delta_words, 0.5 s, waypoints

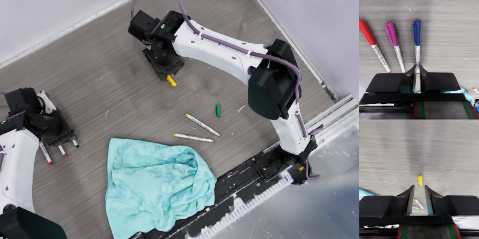R -33 699 282, -12 98 15, 81 2 58, 32. L -345 731 84, -10 98 16, 84 0 54, 9. Camera 752, 0 98 19, 100 0 0

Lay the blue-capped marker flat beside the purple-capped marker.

R right 5 down 4 near 2 ccw 1 tipright 2 close 1 L right 2 near 3 tipnear 1 close 9
